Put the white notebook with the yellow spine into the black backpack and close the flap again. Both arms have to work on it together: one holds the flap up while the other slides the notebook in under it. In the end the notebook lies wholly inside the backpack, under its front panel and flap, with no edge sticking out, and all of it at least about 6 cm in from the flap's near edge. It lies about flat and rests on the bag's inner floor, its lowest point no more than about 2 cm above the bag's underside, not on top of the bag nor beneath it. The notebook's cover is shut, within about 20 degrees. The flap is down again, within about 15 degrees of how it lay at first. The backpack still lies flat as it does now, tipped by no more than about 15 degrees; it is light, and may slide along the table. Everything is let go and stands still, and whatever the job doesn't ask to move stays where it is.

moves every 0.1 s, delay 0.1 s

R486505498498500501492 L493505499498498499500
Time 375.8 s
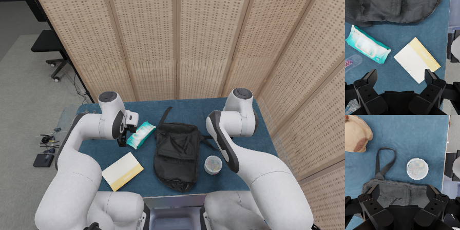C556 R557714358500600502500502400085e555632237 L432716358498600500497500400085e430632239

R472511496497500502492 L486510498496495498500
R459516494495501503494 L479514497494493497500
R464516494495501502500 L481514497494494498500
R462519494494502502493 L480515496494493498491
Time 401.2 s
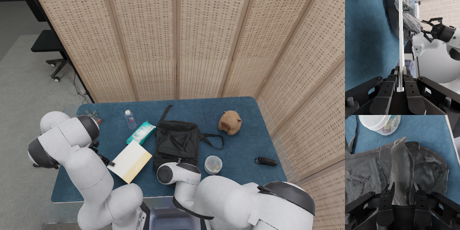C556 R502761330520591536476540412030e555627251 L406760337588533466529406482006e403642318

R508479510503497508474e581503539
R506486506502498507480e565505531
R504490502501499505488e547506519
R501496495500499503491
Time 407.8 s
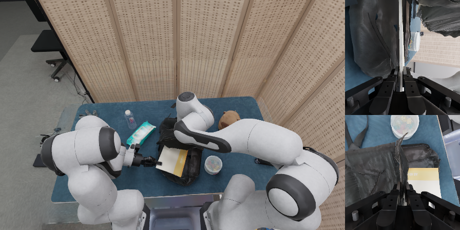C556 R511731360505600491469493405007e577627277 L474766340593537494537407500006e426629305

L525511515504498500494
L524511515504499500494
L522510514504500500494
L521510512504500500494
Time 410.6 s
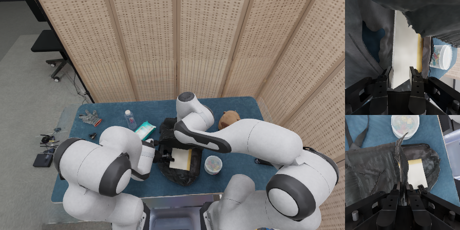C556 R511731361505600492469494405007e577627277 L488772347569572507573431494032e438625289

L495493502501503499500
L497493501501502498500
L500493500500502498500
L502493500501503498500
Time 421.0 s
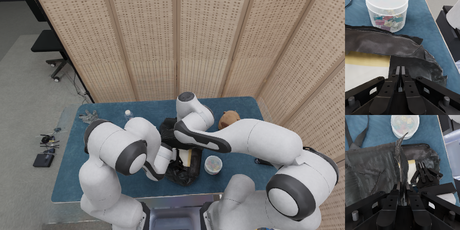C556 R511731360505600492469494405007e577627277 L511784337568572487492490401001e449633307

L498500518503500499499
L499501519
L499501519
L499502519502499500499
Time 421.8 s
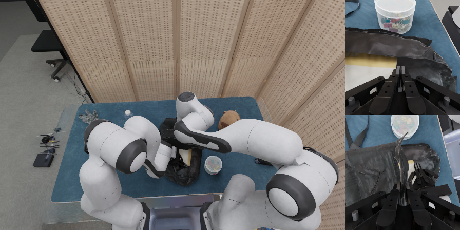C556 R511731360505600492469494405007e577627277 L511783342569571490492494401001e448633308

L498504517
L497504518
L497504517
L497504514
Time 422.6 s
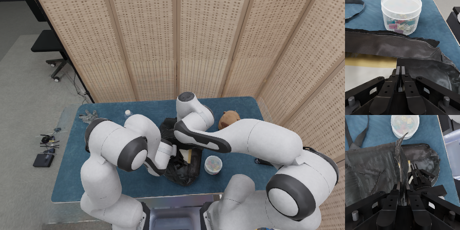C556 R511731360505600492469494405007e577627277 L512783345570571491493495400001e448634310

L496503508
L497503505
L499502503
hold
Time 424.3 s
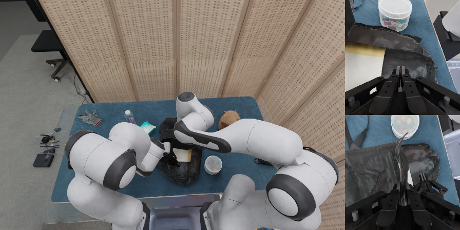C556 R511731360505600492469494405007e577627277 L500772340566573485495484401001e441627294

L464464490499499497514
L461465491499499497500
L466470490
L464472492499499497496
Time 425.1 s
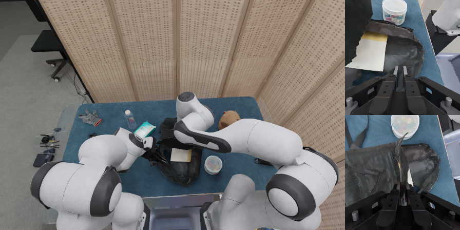C556 R511731360505600492469494405007e578627276 L477759342566574485495484401010e433624273

R499516479515500497493 L473480495499500497511
R499523471518501498493 L472479497499499497518
R501526468521501499493 L473479498499500497515
R500531465523501499493 L473478500499500497528
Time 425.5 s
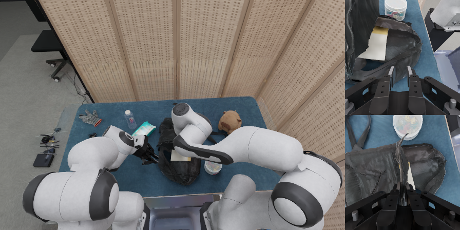C556 R510735356511599505471508405007e579627272 L467756343566573485495484401025e432624270

R498535463523501500493 L474478502499500497521
R498535466521501501493 L477479502499500497521
R499535470518501501493 L480481501498500497513
R500531476514501501493 L484482500498500497517
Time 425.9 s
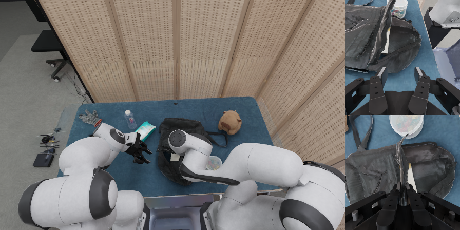C556 R509746346515595528472531409007e581628265 L457752345566573485495484401056e431624268

R500527481511501502493 L486484499498500497511
R500522488508501502514 L489485498499500497513
R501518493505501502509 L491486498499500497507
R500517492502502500525 L492487497499500497510
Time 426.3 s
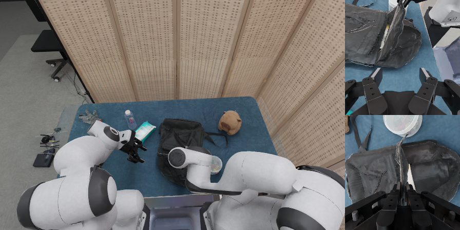C556 R509752343515592536472539412012e578628263 L452750347566573485496484401070e430624268

R498517491501503499515 L493487497498501497500
R495522486500504497525 L495488496498501497507
R493527483499505496516 L496489496498501497500
R492532482498505495524 L499491495498501497500
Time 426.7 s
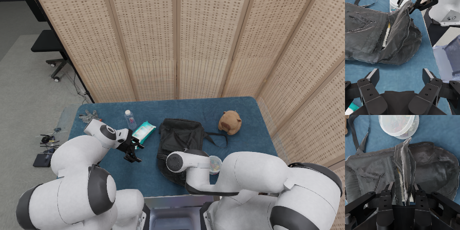C556 R509756340519591537473541413035e573626265 L449748348566573485496484401078e430624268

R492535482497506494517 L501493494498500497500
R492536484497506494513 L503494494498500497500
R492537486497506495500e446496531 L504494493498501497500
R493536489498505496505e448499530 L504494493498501497500
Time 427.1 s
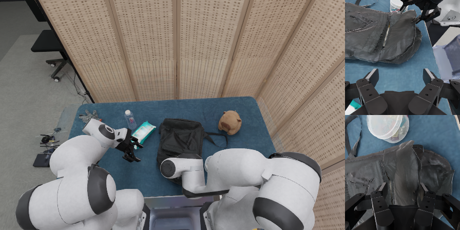C556 R509764335527590534473541413059e562624271 L448747348566574486496484401080e430624268

R493536491498505498500 L504494493498501497500
R494531490498505499500 L503495495
R494527489499504500500 L501496497
R494514486500503501500 L501497498
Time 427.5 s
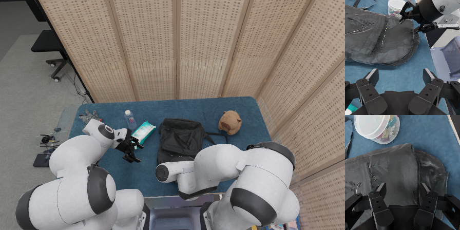C556 R508773331534589532473541413062e550624278 L449746347568572484495483402080e430624268

R493504483500502502500 L500498499e506500497
R495485485500502504500 Le506500497
R497469488499503505500
R502455496498501506510 L502499500
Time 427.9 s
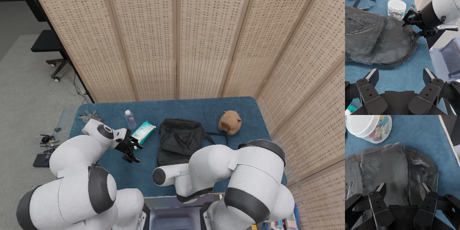C556 R505774328534589530472540413062e548624278 L448746346568571483495482402080e430624268

R507448501497499507510 L503500500
R511450503497499508507e569507445 L503500500
R512465500498499507500e554508457 L502500500
R512472498498499507508
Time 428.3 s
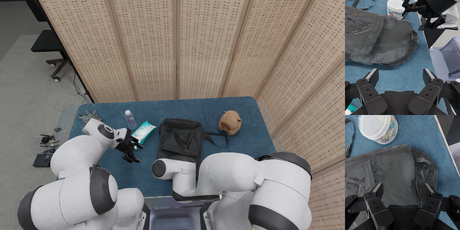C556 R504761329530591527471536411072e560624268 L448746346567572483494482402080e431624267

R513478498497499506508
R512480499497500505506
R510482500497500505500
R509485498497500505500
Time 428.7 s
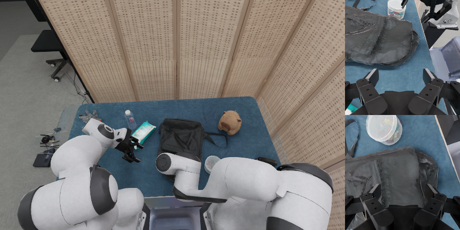C556 R505754331526593526471533410080e570626262 L448746346568572483495482402080e431624267

R507488497497500504500
R507489496497500504500
R506490496498500504500
R505490496498500504500
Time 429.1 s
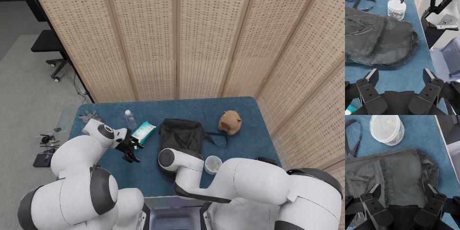C556 R506750332524594524471531409080e574627260 L449746346568571484495483402080e431624267

R504491496498500503500
R504494495498501503500
R503496495498501503500
R503498495
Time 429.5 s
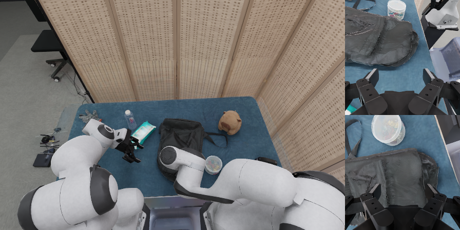C556 R507748333522595524471530409080e577628258 L449746346568571484494483402080e431624267

R503499495
R503499495
R503500495
R503500495
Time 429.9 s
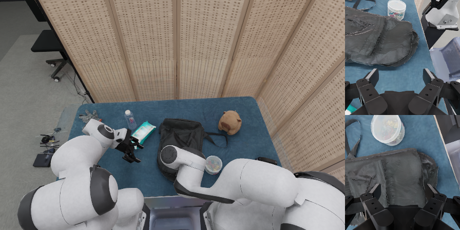C556 R507747332522595523470528409080e578628258 L449746346568571484495483402080e431624267

R503500496
R502501497
R501501498
hold
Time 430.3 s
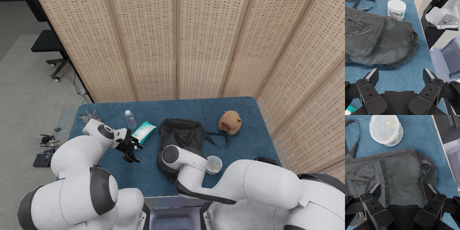C556 R508747331521595522469527409080e579629257 L449746346568571484495483402080e431624267

hold
hold
hold
hold
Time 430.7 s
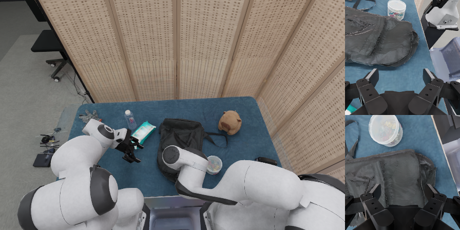C556 R508747331520595522469527409080e580629257 L449746346568571484495483402080e431624267

hold
hold
hold
hold
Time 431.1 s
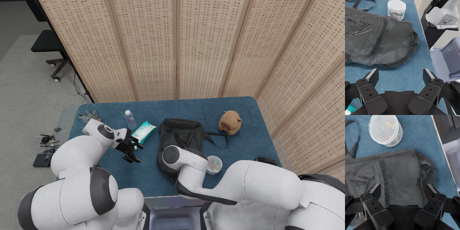C556 R508747331520595522469527409080e580629257 L449746346568571484495483402080e431624267

hold
hold
hold
hold
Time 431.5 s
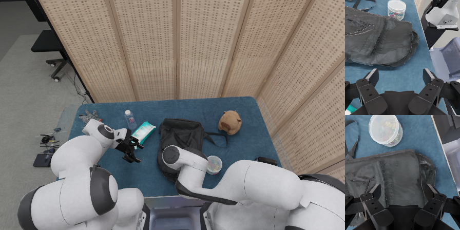C556 R508747331520595522469527409080e580629257 L449746346568571484495483402080e431624267

hold
hold
hold
hold
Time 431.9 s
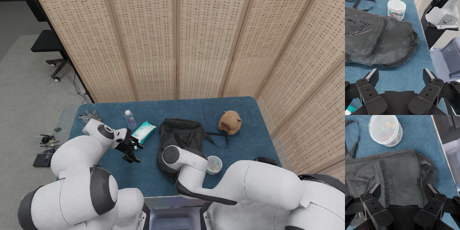C556 R508747331520595522469527409080e580629257 L449746346568571484495483402080e431624267

done
